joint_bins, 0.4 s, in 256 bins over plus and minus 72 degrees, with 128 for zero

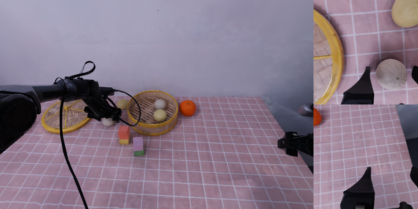R joints -10 56 -35 -1 40 0, 242 -349 163, 55 -12 -82, -20 -98 1, 70. L joints -8 121 -84 -3 38 2, 470 223 25, 31 -5 -95, -16 -99 0, 76. Camera 13 26 522, 74 -1 -67, -1 -100 0

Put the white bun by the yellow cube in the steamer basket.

128 128 128 128 128 128 178 128 128 128 128 128 128 195
